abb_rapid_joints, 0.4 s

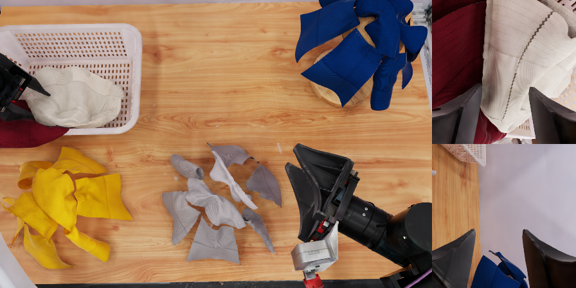R joints 20 47 32 8 -38 -80, 275 -123 279, 52 85 -11, 28 -5 96, 56. L joints 17 137 128 -73 11 -36, 466 395 94, 19 -16 -97, 78 -58 25, 55. Camera 149 1 823, 28 0 -96, -2 -100 0
T_ROB_R: MoveAbsJ [20.1,47.2,31.6,8.1,-37.7,-79.6], vmax, fine, tool0;
T_ROB_R: g_MoveTo 55.6;
T_ROB_L: MoveAbsJ [17.2,137.5,128.4,-72.8,11.5,-36.3], vmax, fine, tool0;
T_ROB_L: g_MoveTo 54.8;

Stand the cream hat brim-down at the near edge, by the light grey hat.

T_ROB_R: MoveAbsJ [20.0,47.3,31.7,8.1,-38.4,-79.6], vmax, fine, tool0;
T_ROB_R: g_MoveTo 56.1;
T_ROB_L: MoveAbsJ [17.2,138.1,129.8,-74.4,11.0,-36.4], vmax, fine, tool0;
T_ROB_L: g_MoveTo 55.8;
